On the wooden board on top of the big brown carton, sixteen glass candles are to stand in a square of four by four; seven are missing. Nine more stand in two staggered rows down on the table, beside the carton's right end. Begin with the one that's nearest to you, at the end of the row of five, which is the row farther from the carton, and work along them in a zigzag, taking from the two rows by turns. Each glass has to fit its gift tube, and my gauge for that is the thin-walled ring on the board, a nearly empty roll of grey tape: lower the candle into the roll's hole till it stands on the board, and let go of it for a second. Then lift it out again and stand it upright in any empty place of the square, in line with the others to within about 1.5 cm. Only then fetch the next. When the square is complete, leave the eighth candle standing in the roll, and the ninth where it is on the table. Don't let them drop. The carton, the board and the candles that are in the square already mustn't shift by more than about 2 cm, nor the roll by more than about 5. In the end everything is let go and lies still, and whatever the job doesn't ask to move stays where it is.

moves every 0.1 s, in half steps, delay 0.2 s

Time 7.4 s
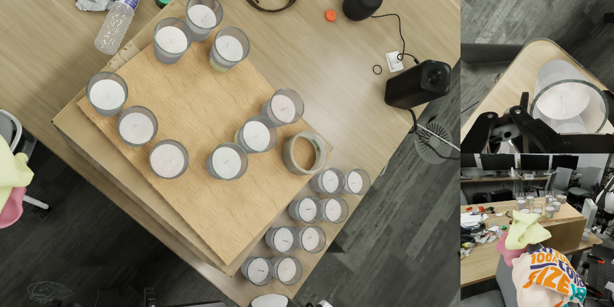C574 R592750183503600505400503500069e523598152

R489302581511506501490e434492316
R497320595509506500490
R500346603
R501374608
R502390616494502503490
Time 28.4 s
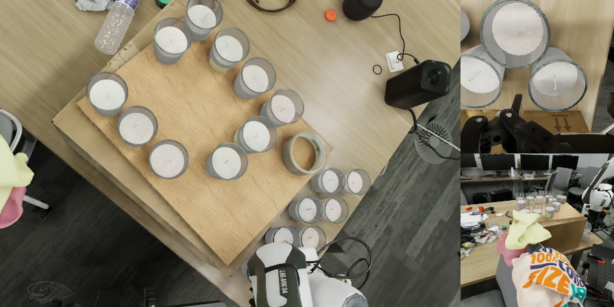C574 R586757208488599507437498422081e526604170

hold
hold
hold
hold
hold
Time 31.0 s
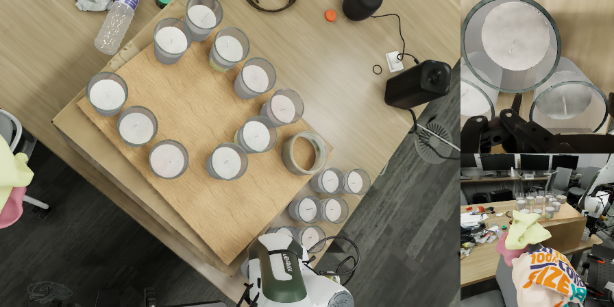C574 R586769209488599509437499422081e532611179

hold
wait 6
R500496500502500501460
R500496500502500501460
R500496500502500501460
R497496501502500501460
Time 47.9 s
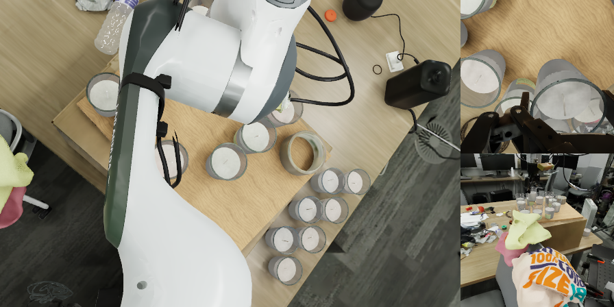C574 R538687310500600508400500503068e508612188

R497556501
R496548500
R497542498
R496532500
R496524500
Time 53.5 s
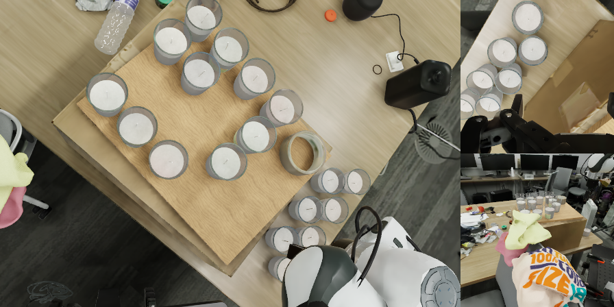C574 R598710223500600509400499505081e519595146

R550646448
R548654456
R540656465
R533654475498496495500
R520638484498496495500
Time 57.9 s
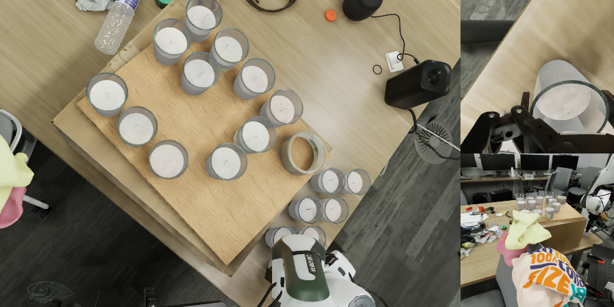C574 R606768208500599510400500503067e538615179

R498498499500500500460
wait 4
R492478486
R485456473
R486422464
R486392460
R483356472
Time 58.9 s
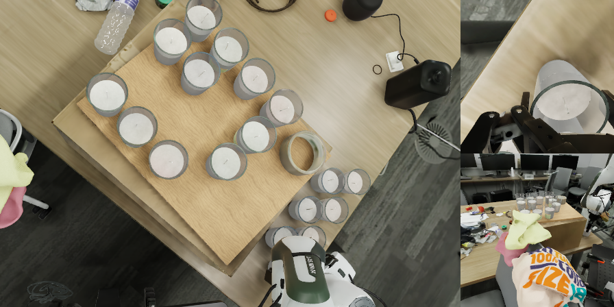C574 R606766206501600510400501502067e536612176

R477334485
R474322506503504506490
R470320520505504507490
R469328540503504506490
R471336552503504504490
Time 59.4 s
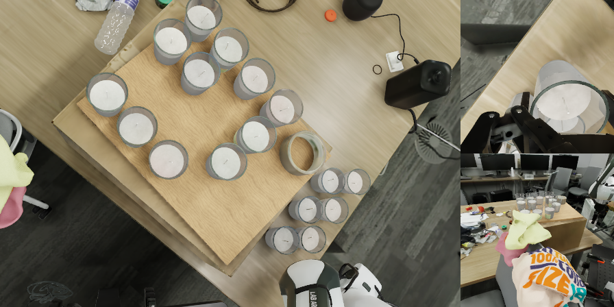C574 R607740204502600509400502501067e527601161

R472346569
R480354581
R483364591496504503490
R485372600495504502490
R487382610493504501490
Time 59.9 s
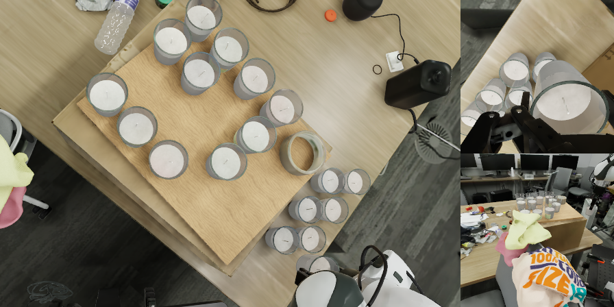C574 R602712218500599513400500501067e520594144

R486390614491504500490
R488398619491504500490
R490406625489504499490
R491418635489506499490
R489428645490506501490
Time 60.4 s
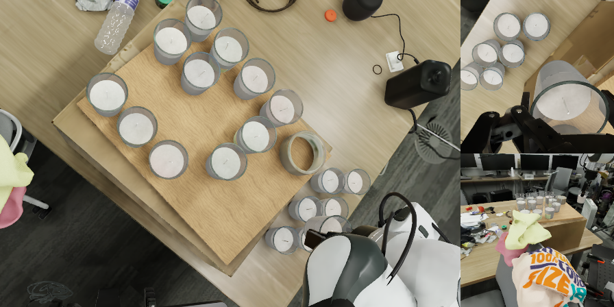C574 R597690239500599514400500500067e518595147

R489446650490506501490
R491460651491506500490
R497490636491506500490
R500512622489506499490
R503530580489506499490
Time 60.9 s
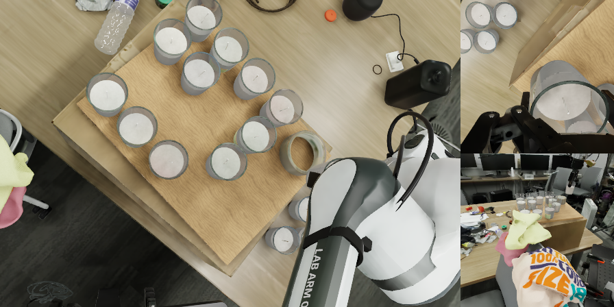C574 R593679264500599514400500500067e519598162

R506536547491506500490
R503526523493506501490
R503510511496506500490
R504496509498506499490
R505492507
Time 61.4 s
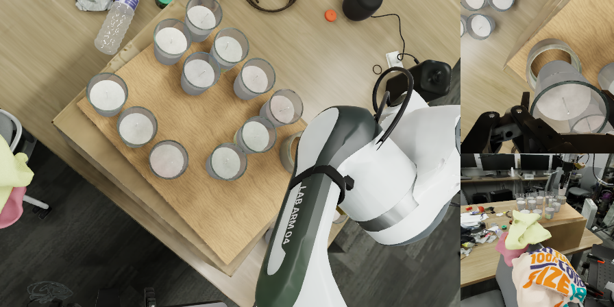C574 R592685273500599511400500500067e520603172

R505492507498506499490
R505494507498506499490
R503496506
R503500504
hold
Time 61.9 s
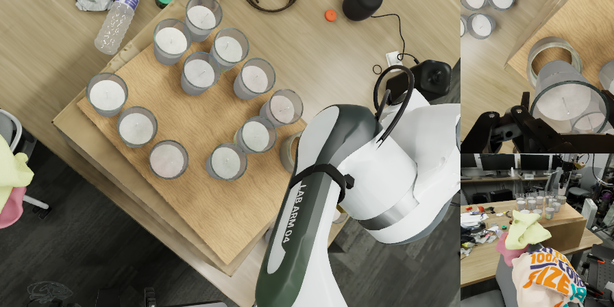C574 R593684274500599512400500502067e520603173

hold
hold
hold
hold
hold
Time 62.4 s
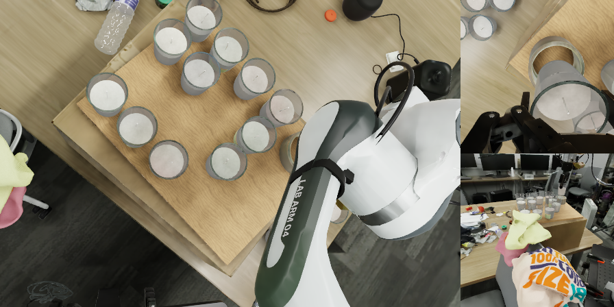C574 R593684275501599510400500503067e520604174

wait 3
R499516502
R500534504
R501552503
R501566503
R502568501
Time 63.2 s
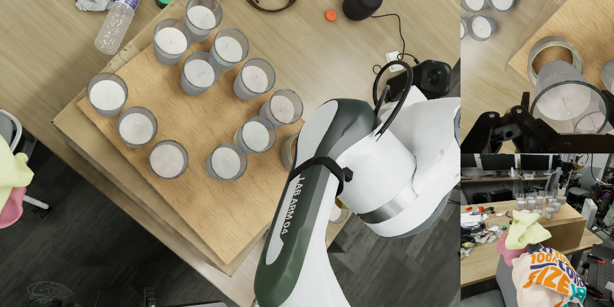C574 R593686275500600510400499503067e520605175

R501566498
R497556496
R496548495
R493538496503494499490
R495532497504494500490
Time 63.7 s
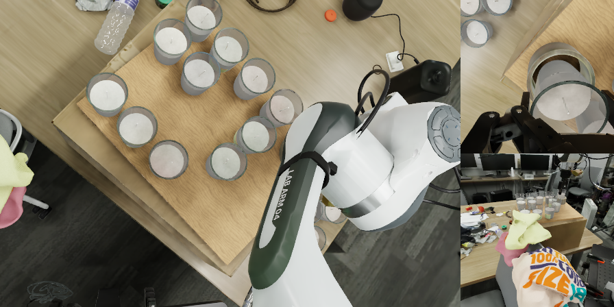C574 R593697274500600508400500505067e520606178

R496522500505494498490
R497514501505494498490
R497510501505494498490
R496508503505494498490
R495508502505494498490
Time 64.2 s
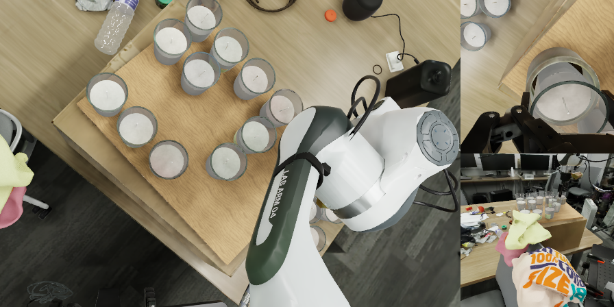C574 R593700274500600508400499505067e520607178

R495508502505494498490
R494506499
R495502497
R495502497
R495500497
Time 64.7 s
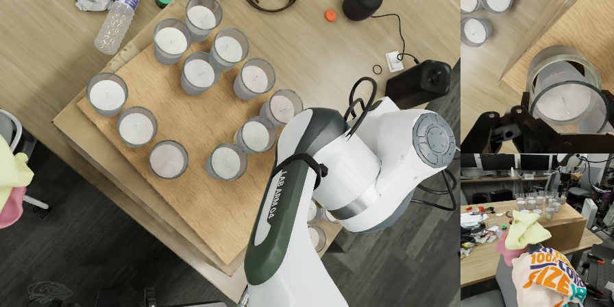C574 R593701275501599510400501503067e520606178

R495500497
R497502496
R499502497
R500502496
hold
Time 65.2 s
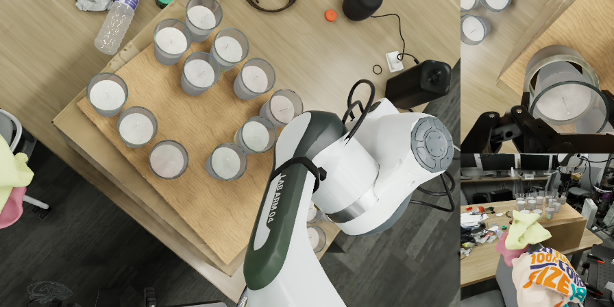C574 R592701274501599511400500502067e520606177

hold
hold
R501500498497500501514
R501500498497500501514
R501500498497500501514
R500498500497500501508
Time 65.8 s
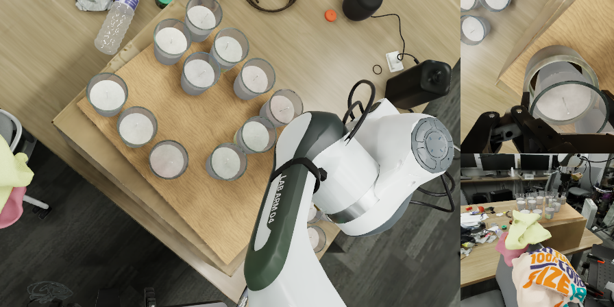C574 R592701274500599511400500502072e520606177

hold
R501498503
R503496504
R503496504
R504496505
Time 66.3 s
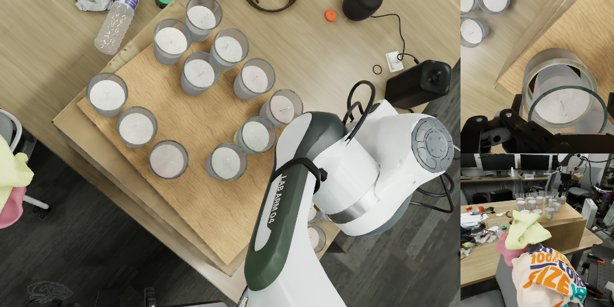C574 R592701274500599510400499502081e520606177

R504498505
R503500502
R503502502
R503504502
R503504502
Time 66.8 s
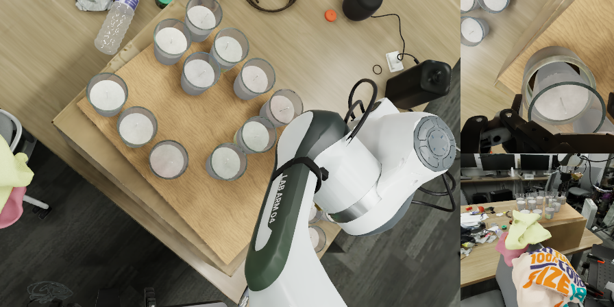C574 R592701274500599510400499502081e520606177

R504504500
R504504500
R503502499
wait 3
R501498498501502498460
R501500498500502500460
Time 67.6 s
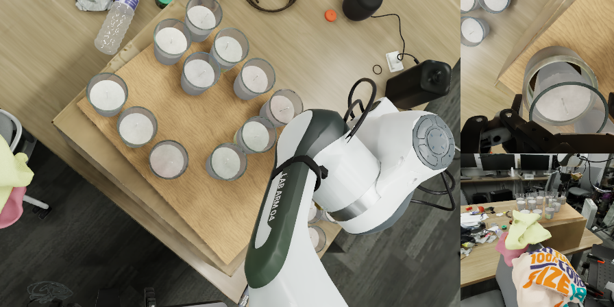C574 R592701274500599510400500502081e520606177

R500500500500502500460
R500500500500502500460
R500500500500500500460
R500500500500500500460
R500500500500500500460
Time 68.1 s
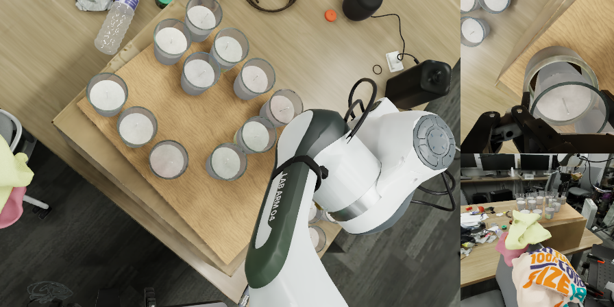C574 R592701274500599510400500503067e520606177

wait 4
R498478499
R499456497
R499426497
R497400496
R484370500
R472352505
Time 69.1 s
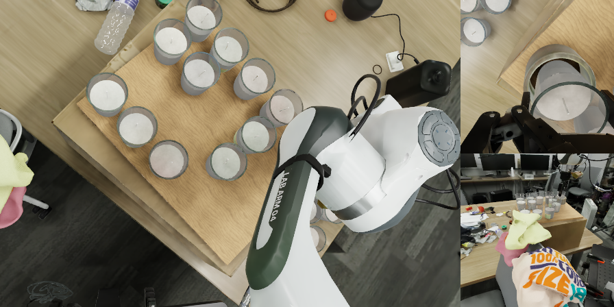C574 R593696275500600509400500503067e520605176

R436362519
R404380536
R374414549
R359440556
R355464558
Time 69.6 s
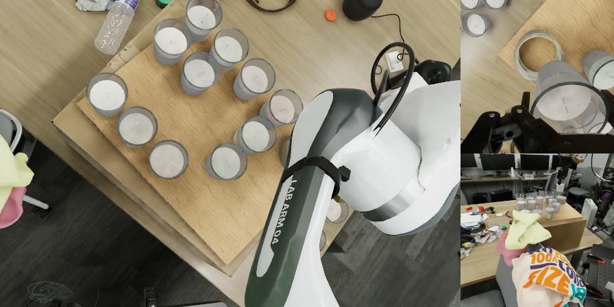C574 R582673279500599510400499503067e517603173

R356476557
R359484554
R362486553
R361490555
R364496559
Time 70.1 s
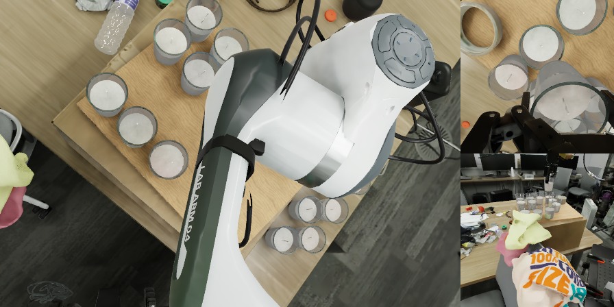C574 R555670291499600510400499503067e511602174

R365502562
R365510564
R373512562
R381514561
R399512553
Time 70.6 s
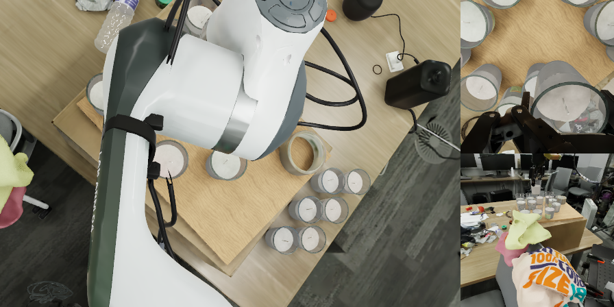C574 R528672301499600509400498503067e505604177

R415508549
R438504536
R455500527
R473494519
R485490515
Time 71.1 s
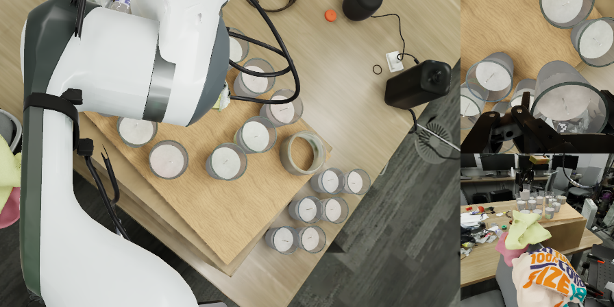C574 R512676307499600509400499503067e501607182

R493488512
R495490509
R493490508
R494492506
R494492506
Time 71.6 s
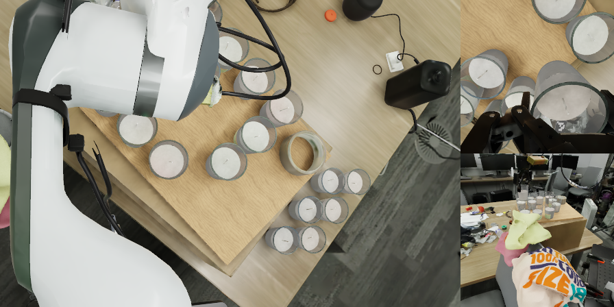C574 R510676308499600509400499503067e500608183

R495496504
R496498503
hold
hold
hold
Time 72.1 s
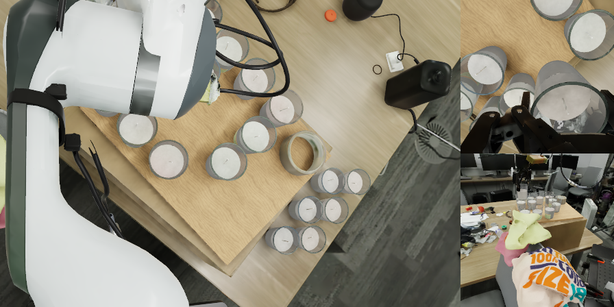C574 R510675309500600510400500502067e500608184

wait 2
R503518506
R505534512
R505552512
R503564511
R503570504
R501570498
R499566493
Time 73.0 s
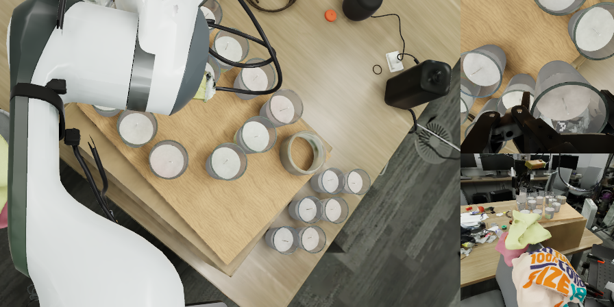C574 R510683312501600509400501503067e500610186

R496564491
R493560487
R492556486
R491550483
R489544482
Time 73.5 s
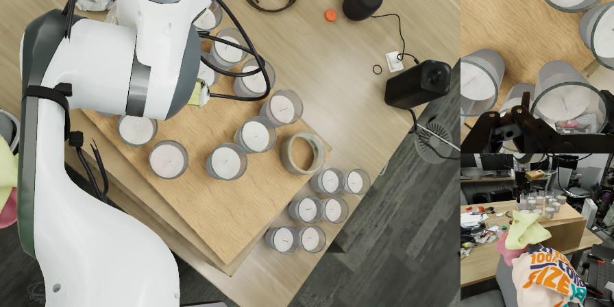C574 R511694312502600509400502503067e499611187

R488536484
R488528484502498505490
R489518487502498505490
R490510490502498505490
R490506490502498505490
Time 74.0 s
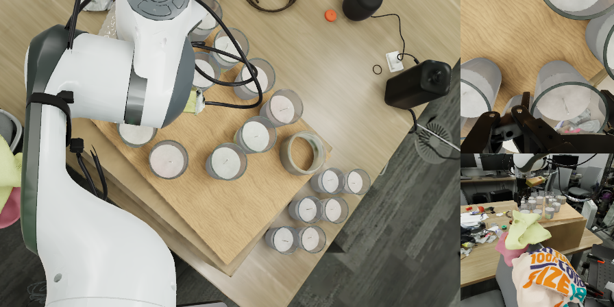C574 R511701311503600509400503503067e499611188

R489504491502498505490
R489504491502498505490
R489504491502498505490
R490504490502498505490
R490504490502498505490
R491504491
R491504491
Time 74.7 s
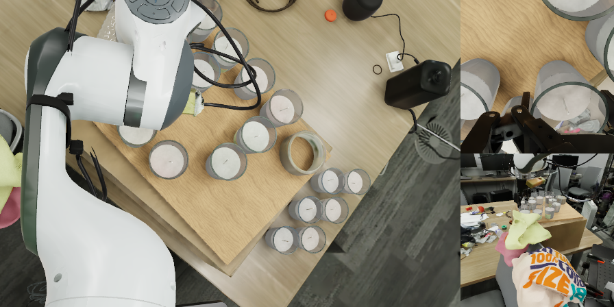C574 R511701311502599510400502504067e499611187

R493502492
R496502495
R497502496
hold
hold
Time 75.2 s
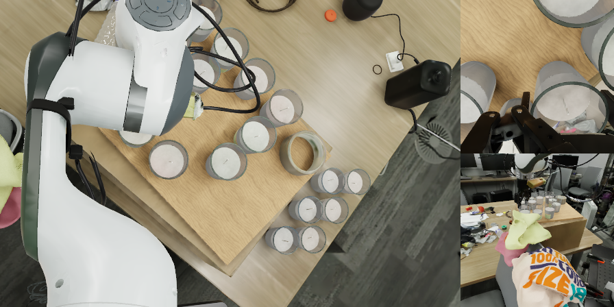C574 R510701310501599511400500502067e499610186

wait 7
R501502498500500500514
R501502498500500500514
R501502498500500500514
R503500499500500500509
R507494504
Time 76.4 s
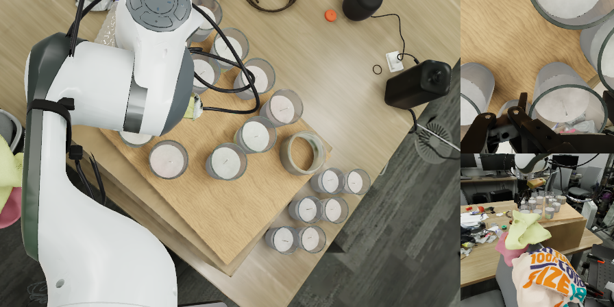C574 R509702309500600510400500502080e499610186

R508490507
R506492506
R503492506
R502496505
R502498505
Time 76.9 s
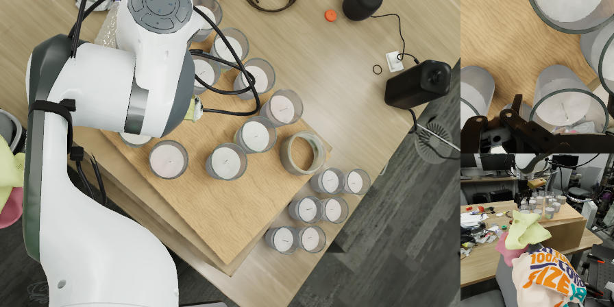C574 R510702309500599510400499503081e499610186

R502500505
R502500505
R503480504
R502460501
R503432499
R504408493
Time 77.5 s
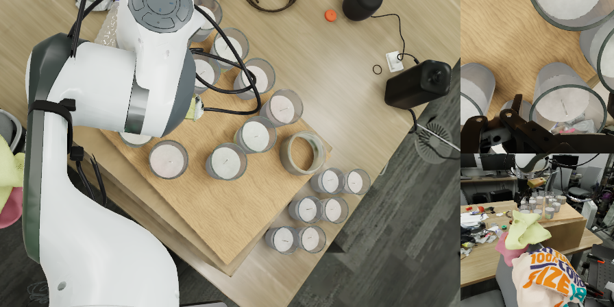C574 R510700310500599511400499502081e500609185

R539408462497490498500
R577416433497480496500
R611442404497474496500
R626464385497472496500
R626486369497470496500
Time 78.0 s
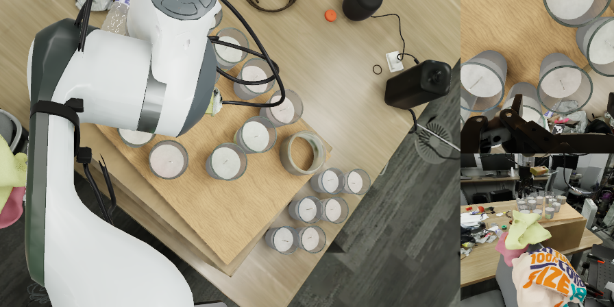C574 R517684306498599512400499495081e502605179

R619498365497468496500
R614508367499468497500
R613514373501468498500
R614524378504468497500
R615530381504468497500
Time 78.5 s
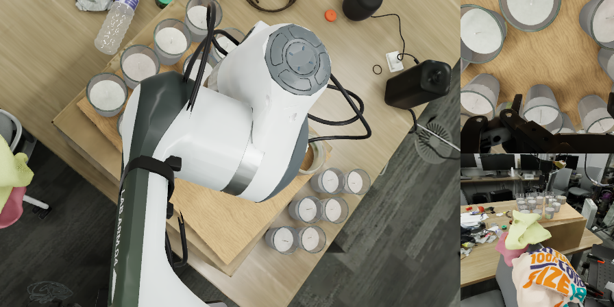C574 R544681283495599511404498474081e510598164

R614538383502468497500
R613542385502468497500
R610550390502468497500
R609556392504468497500
R606566397504468497500
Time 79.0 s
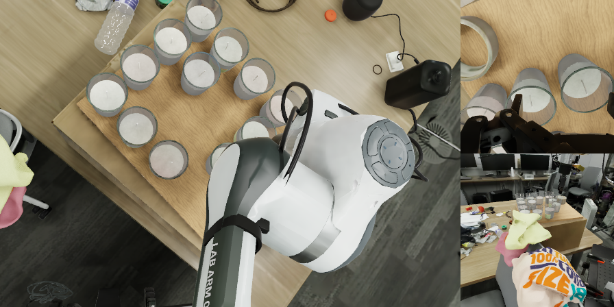C574 R565687265493599511410498457081e514596156

R604572400504468497500
R598584408504468500500
R594592415504468500500
R590608425504468500500
R590620434503470499500
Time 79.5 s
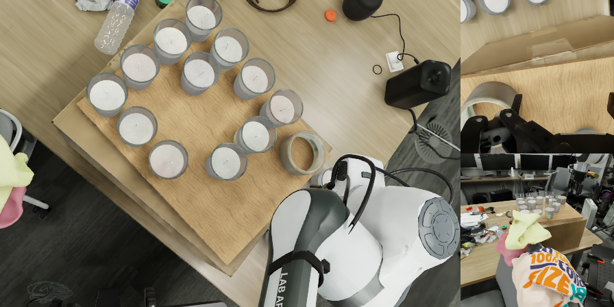C574 R585699245491599511421499439081e518596154

R582636443501470498500
R579644450501470498500
R568656460499472497500
R561662465498476499500
R543662476498484499500
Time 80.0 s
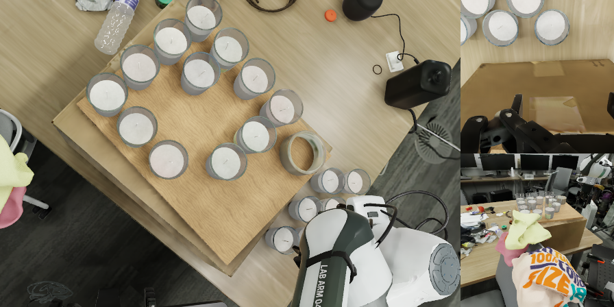C574 R600722233487599511435500424081e524601163

R531658485499490497500
R522638494
R513620498
R504588497
R500564496
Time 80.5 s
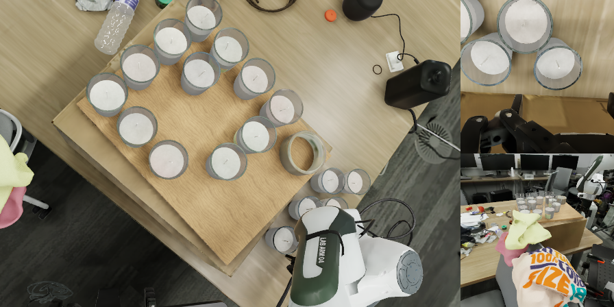C574 R604749227487599509440499420081e531610177

R503536499
R504516500
R506506501
R506502501
R505502503
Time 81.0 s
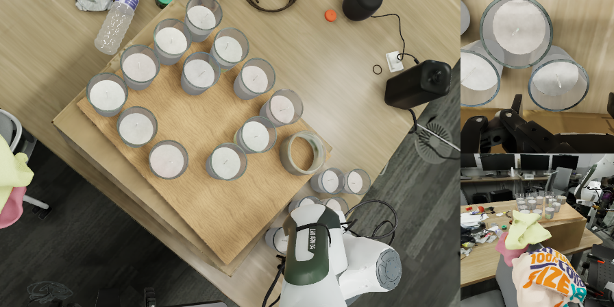C574 R603757227487599508441499419081e534614182

R505502503
R503502502
hold
hold
hold
